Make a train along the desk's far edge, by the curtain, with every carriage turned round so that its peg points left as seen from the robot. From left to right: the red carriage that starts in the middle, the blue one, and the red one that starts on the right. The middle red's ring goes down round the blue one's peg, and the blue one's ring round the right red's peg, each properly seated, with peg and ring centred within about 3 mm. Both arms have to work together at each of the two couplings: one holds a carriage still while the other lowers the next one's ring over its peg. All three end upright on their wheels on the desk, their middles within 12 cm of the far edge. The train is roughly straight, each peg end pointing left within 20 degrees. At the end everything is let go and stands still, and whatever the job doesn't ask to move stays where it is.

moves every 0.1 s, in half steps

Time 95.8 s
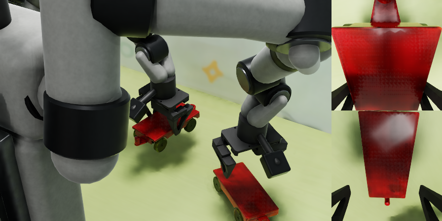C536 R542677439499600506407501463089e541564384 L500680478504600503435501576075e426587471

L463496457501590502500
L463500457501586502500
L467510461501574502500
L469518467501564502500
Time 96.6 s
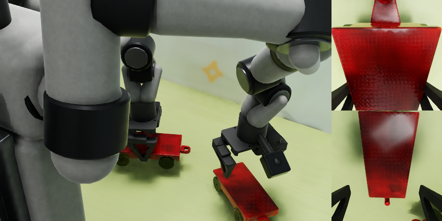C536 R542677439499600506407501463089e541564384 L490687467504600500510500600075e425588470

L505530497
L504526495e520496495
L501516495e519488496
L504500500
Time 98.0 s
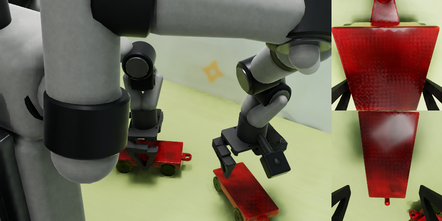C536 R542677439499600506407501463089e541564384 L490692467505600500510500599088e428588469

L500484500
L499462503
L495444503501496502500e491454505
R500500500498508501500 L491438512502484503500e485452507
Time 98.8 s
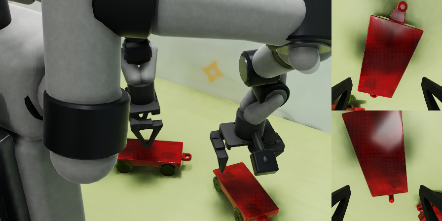C536 R541676440497600504401498486089e542565384 L488677468503600497477504597089e422578471

R505506485489566504500 L469502526493430504500
R505506485490576506500 L465502535491420505500
R503506486491582508500 L461504533491414505500
R505508485493590511500 L456504531490408503500
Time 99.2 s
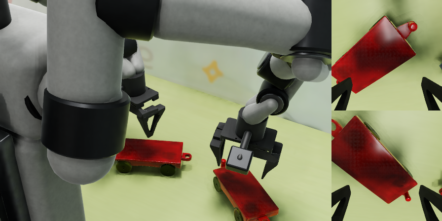C536 R540676438493600500406493534089e543567382 L484676473505600493432508573089e414577471

R506506487494594513500 L449506528489404502500
R505504485495598515500 L449506528487400498500
R502504485498600515500 L449506528486398497500
R498506480500600516500 L446508526488398496500
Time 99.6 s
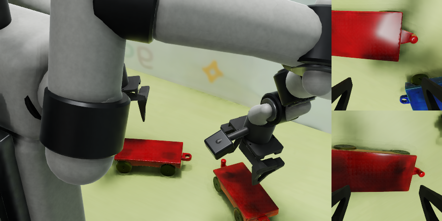C536 R541676440484598510454484587089e545566373 L477676479515599491401515507089e399575469

R497510476502600515500 L449508524490398492500
R497506479504598514500 L452506522494398490500
R495504484507596512500 L455506522496400489500
R496504486511590510500 L460504522497406488500
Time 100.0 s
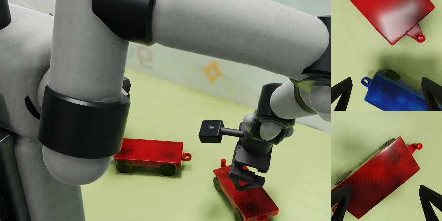C536 R541676437490595528534477591089e545566362 L467677486526596504431522431089e387576466

R494506487511586507500 L462502523500410488500
R496508486509578504500 L466502521501416490500
R496502493511570503500 L466506513501420490500
R495504491508558502500 L469508511502430492500
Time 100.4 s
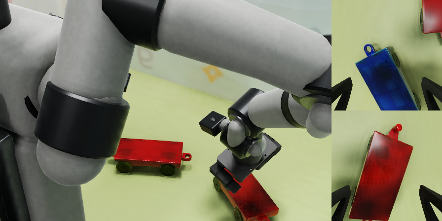C536 R540677436506592538576471557089e546570359 L461676492526594524486528405089e382583464

R496506489505550501500 L469510507502438496500
R495506491504538500500e507536491 L475510506502448496500e485564490
R492506495503526501500e504532491 L483508503502458496500e471614468
R493510488499512503500 L487512494499472498500
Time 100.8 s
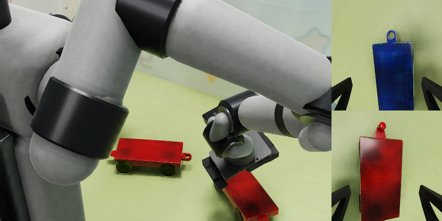C536 R540677436516590540588468536089e547576359 L457674497518591537521533408089e379598461

R498506489 L482526478494482501500
R501502495 L491530470493494500500
R500502496 L501510486
R500500496 L503494505
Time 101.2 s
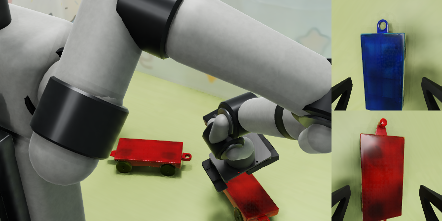C536 R540677435517590539588468535089e547576359 L455678493516593534526529408089e377611456

L502496503
L502498503
L500498504
L501496506
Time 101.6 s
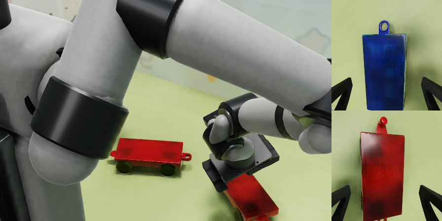C536 R540677435517591539588469535089e547576358 L455678493516592534526530408089e377610456

L501498502
Le501510497
hold
L500504496
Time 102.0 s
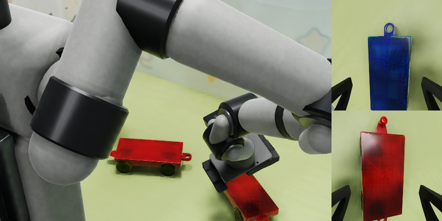C536 R540677435517591539588469535089e547576358 L455677495517592536527531409089e377611456

L499504494
L500502496
hold
hold
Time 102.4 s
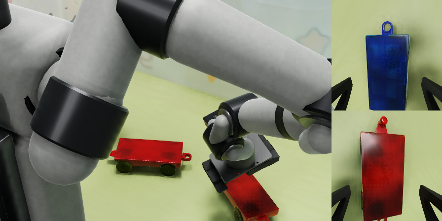C536 R540677435517591539588469535089e547576358 L455677494517592535526530408089e377611456

hold
hold
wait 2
R498512497500502500500 L500510500
R496520493 L500518500
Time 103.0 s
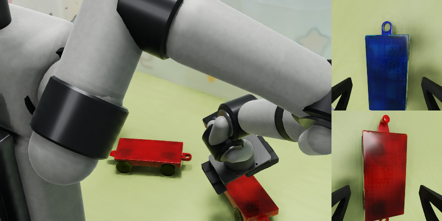C536 R539678434516591538589470535089e547577358 L455678494516592536526531408089e377612455

R501536495 L500536500
R510544501502502499500 L499550505e505528485
R516550504 L496554512e506532482
R515548510 L497552514
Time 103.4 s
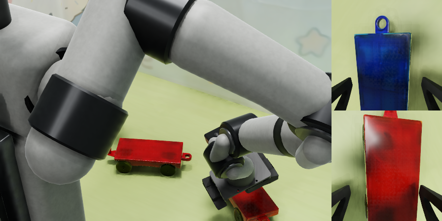C536 R541688432516591537589470534089e547582360 L454687496516592535526531408089e378616453

R515536514e499540503 L498540515
R507526512e500534496 L500528512
R500518500 L504510507e502514492
R498510497 L506500506e500512493
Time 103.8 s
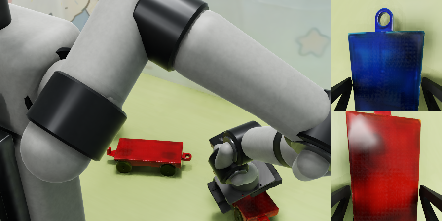C536 R543692435516591539589470533089e547588360 L454692498516592535526531408089e379618452

hold
L500502496
L498502497
hold
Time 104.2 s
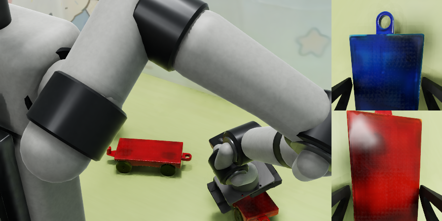C536 R543692435516591539589470534089e547588360 L454692498517592535526530408089e379618452

hold
hold
hold
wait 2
R500500500502500499495 L500500500500500500495
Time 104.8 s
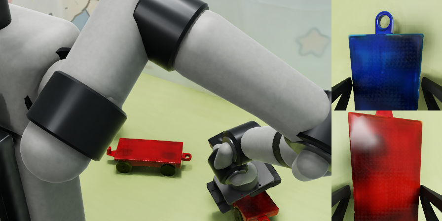C536 R543692435516591539589469534088e547588360 L454692498517592535526530408088e379618452

R502498499502500499495 L501500502500500500495
R502498499500500500490 L501500502500500500490
R500500500500500500490 L500500500500500500490e499514491
R500492500500500500490 L500494500500500500490e498514489
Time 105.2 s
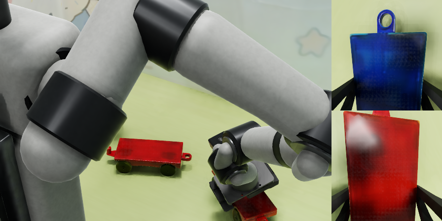C536 R543692435516591539589469534077e547588360 L454692498516592535526531408076e378619451

R500484500500500500490 L502488499499498498490
R503476501500500500495e501494483 L505472501500500500495
R507464508502498499495e503488482 L506464506502502499495
R516466530500490500495 L523460512502508499495
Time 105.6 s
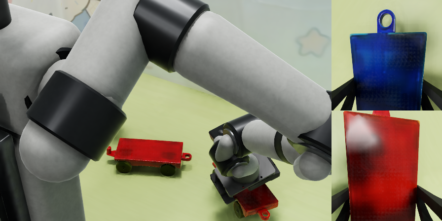C536 R543687436515591539588470536077e547587359 L455688497517593534525529408076e379619452

R521472546497484499505 L534462517503512501505
R533472585502474499500 L556472520503518498500
R541480611503468498500 L570482523503522498500
R545488625503464498500 L590486525503528498500
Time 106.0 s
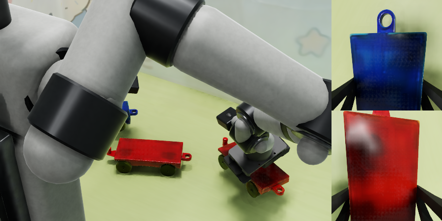C536 R550685452508591540580470553077e548587366 L465686498520593530511528405076e385614458

R537490632503460501500 L606482532504532495500
R537490634503460501500 L616480533504534495500
R537490634503460501500 L617480532504536495500
R528500621503464501500 L623480529504536495500
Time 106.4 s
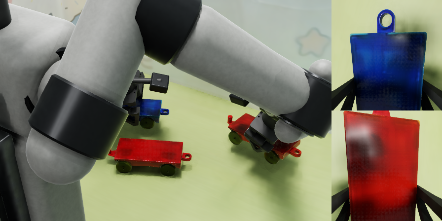C536 R561684477497591541562470572077e544593383 L486686502528593525488529405076e400609465

R521508609501468502500 L621482527502536496500
R507518582501474502500 L619484524502536496500
R498524562502482503500e455538576 L615486520502536496500
R490534530499490503500 L603488515502534496500
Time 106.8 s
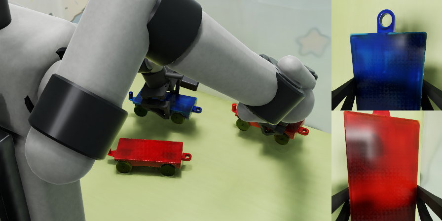C536 R566686492491591541550468580077e537599399 L507685507534592517466529411076e417606468

R482538509 L595490510502530499500
R488528500 L578490509502524499500
R495516503 L570488507501520497500
R498506504 L545488508501512497500
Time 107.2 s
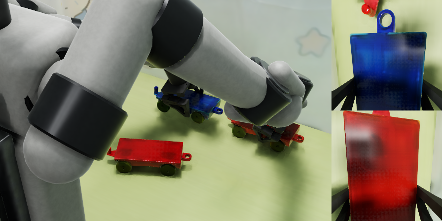C536 R564692492490591540550470581077e534602402 L520685509536592512453529417076e429605467

R496502505 L525490503501506497500
R498500504 L513494502
L507494503
L505494501
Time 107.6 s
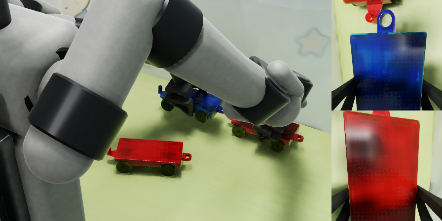C536 R564692493490591540549470581077e534602403 L522685509537592512452530418076e431605467

L505494501
L504494502
L505494501
L504496502
L503498501
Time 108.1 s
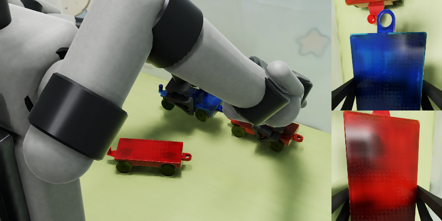C536 R564692493490591540549470581077e534602403 L522684509537592512451530418076e431605466

hold
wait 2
L505500504
L510500508
L515502514
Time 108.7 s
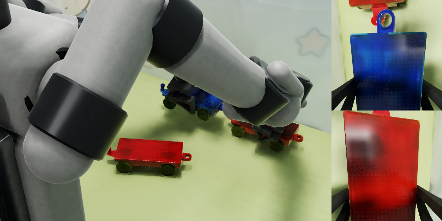C536 R564692493490591540549470581077e534602403 L523684510537592512451530418076e432605466

L519504519
L519506516
L517508509
L511506503
